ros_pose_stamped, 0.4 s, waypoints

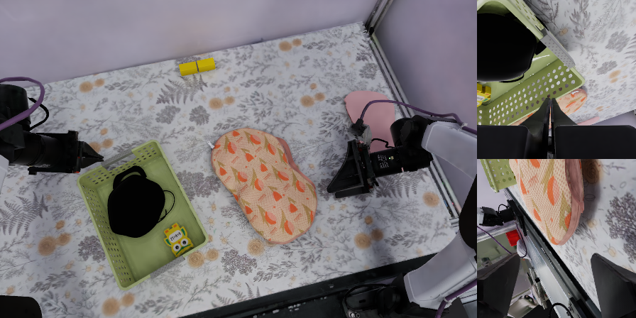R 268 -265 77, 14 86 -49, -7 -49 -87, 77. L 443 242 159, 21 -17 -96, 93 -28 25, 0. Camera 149 -3 772, 33 -8 -94, -24 -97 0
right_pose: {position: {x: 0.2677, y: -0.2648, z: 0.0774}, orientation: {x: -0.861, y: 0.063, z: -0.042, w: 0.503}}
right_gripper: {position: 0.0767}
left_pose: {position: {x: 0.4430, y: 0.2425, z: 0.1590}, orientation: {x: 0.798, y: 0.587, z: 0.035, w: 0.130}}
left_gripper: {position: 0.0000}

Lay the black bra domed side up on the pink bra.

right_pose: {position: {x: 0.2589, y: -0.2710, z: 0.1022}, orientation: {x: -0.858, y: 0.069, z: -0.028, w: 0.508}}
right_gripper: {position: 0.0765}
left_pose: {position: {x: 0.4480, y: 0.2861, z: 0.1341}, orientation: {x: 0.611, y: 0.791, z: -0.009, w: 0.008}}
